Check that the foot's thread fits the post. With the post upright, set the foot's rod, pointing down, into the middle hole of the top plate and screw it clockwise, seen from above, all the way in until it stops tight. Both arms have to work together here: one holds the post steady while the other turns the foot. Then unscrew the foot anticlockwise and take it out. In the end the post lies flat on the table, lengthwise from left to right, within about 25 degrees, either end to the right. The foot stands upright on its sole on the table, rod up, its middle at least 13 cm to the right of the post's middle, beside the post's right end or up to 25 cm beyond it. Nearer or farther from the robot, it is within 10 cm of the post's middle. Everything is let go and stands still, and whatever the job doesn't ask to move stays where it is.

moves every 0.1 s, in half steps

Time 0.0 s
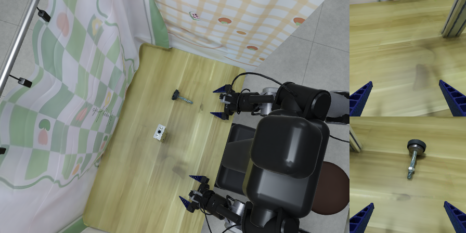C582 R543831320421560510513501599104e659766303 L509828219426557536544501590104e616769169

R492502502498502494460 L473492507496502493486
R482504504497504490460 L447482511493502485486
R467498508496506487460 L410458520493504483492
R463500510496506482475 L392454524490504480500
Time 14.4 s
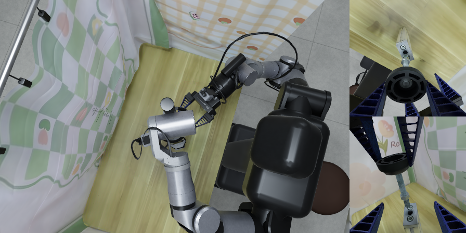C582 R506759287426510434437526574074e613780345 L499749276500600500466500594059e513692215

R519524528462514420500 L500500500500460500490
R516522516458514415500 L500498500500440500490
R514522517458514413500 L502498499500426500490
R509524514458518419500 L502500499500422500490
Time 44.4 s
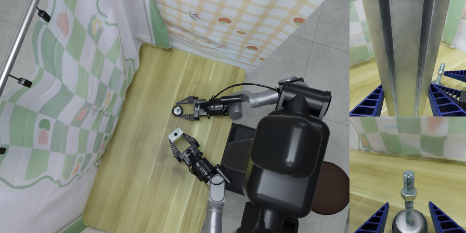C582 R500841312402517495495499600060e626788323 L497817277437519575577500564061e538775162

R556488503 L495460491490506495490
R576468514498504488500 L488464481479518488490
R581446523500506479500 L484476476469528481490
R568416542500510473500 L477484467463530482490
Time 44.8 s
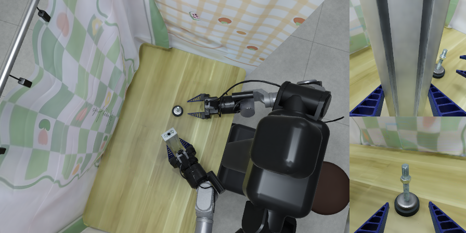C582 R514835314404529496496500600060e640782316 L495815270451542576584501554061e525757157

R554406552499514465500 L483482472465534482490
R540412553501514470500e521488399 L480492469463532482490
R537428549502512474500 L473500467460530485490
R518460524503506489500 L473514467457532489490
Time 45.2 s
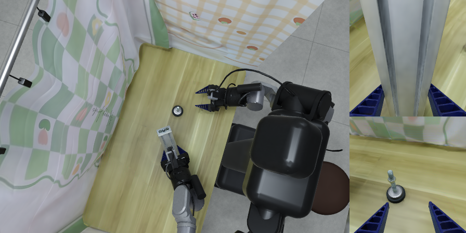C582 R522821322412547503503500600060e646779300 L493818263477570568594499533061e512729162

R502484508 L468518464457532490490
Re511492536 L465526461454532494490
Re512492544 L461532458453532496490
R499498496 L469546453446536494490e478502570
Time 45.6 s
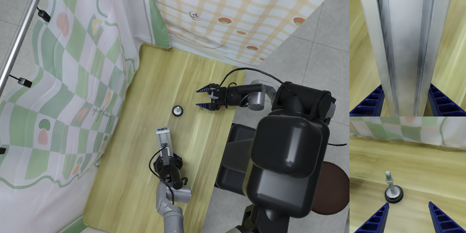C582 R522820323412547504504500600060e647778304 L488824254490587549599502516061e506715178

L472554450439540494490e474526577
L475558453437544493490e475542586
Re506494534 L479560459442540495490e478556591
Re507494536 L473556467453528502490
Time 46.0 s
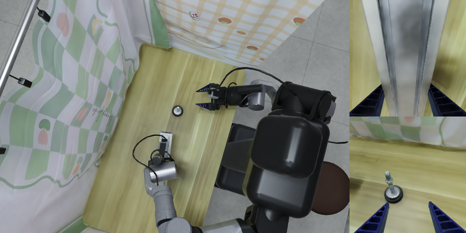C582 R523820323412547504504500600060e648778305 L483836244501599510599501488061e502723193

R499498496 L470556463456528508490
L477560467463524508490e503568562
L479562467467520508490e509580548
L494552487484510503490
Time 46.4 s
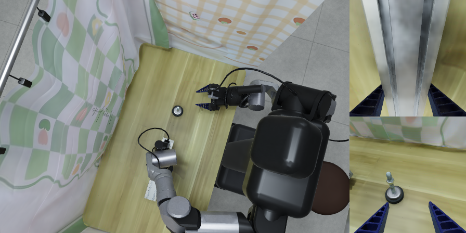C582 R522820323412547504504500600060e648778307 L479848237495599484596500471061e502735205

Re503496524 L498540501
Re501496525 L494522502
L499514503e506534486
L497506503e503528484
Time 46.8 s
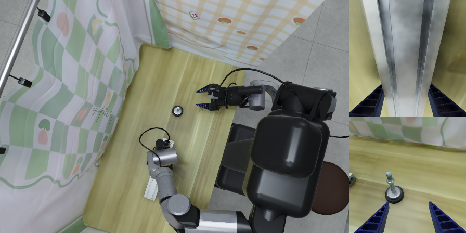C582 R522820323412547503504499600060e648777309 L479853237494598483595500470061e503741206

L503502503
hold
hold
hold
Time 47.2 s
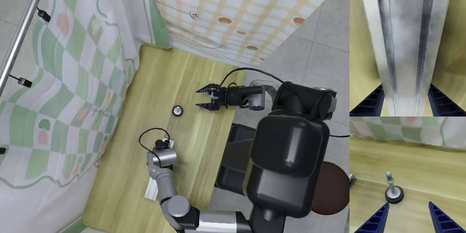C582 R522820323412547504504500600060e648777309 L479853237495599484596500471061e503742205

hold
hold
hold
hold
L499500503500500500530
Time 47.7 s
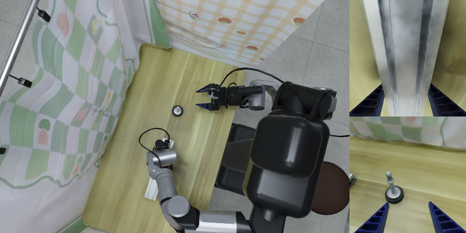C582 R522820323412547504504500600060e649777310 L479853237495599484596500471062e503742205

L499500503500500500530
L500500500500500500525
L502500499500500500506
hold
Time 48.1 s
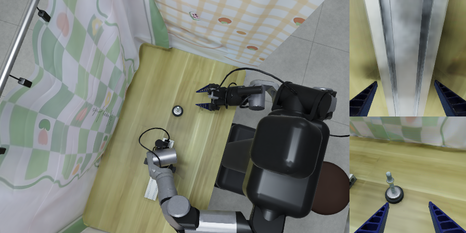C582 R522820323412547504504500600060e649777310 L479853237495599484596500471089e503741204

hold
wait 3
L496456489506494498500
L494410481513490496500
L490388482520488496500
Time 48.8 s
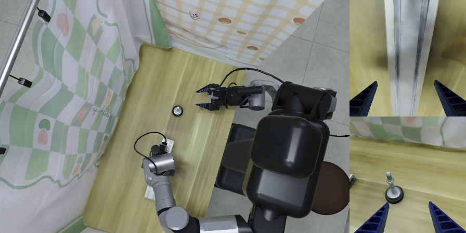C582 R522820323412547504504500600060e649777310 L478841234497599490597500477089e502734196

L498390486520490496500e504444406
L500436492511496496500e505476444
L503482501
L506504500
